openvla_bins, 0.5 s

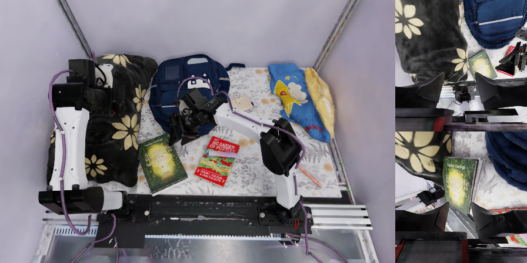R -81 39 925, -66 40 63, 69 0 72, 61. L -290 -68 799, 5 -8 100, 100 8 -5, 82. Camera 946, -2 -51 -86

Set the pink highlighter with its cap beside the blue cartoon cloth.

128 130 130 127 128 127 181 128 128 128 128 128 128 241
